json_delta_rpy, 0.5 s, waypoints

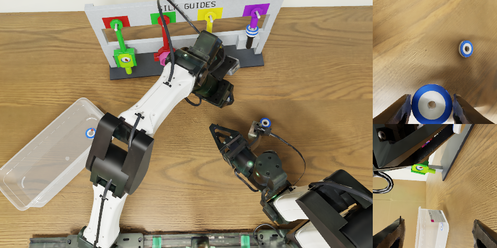R 282 -48 117, 76 61 -20, -6 -24 -97, 57. L 384 -78 107, 0 -56 -83, -59 -67 45, 33. Camera 43 39 904, 32 -1 -95, -2 -100 0

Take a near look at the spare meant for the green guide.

{"right": {"position": {"x": 0.5, "y": 0.6, "z": 0.8}, "rotation": {"roll": 0.1, "pitch": -0.1, "yaw": 0.3}}, "left": {"position": {"x": 16.6, "y": -8.0, "z": -75.9}, "rotation": {"roll": 12.8, "pitch": -27.1, "yaw": -23.9}, "grip": 0.00}}
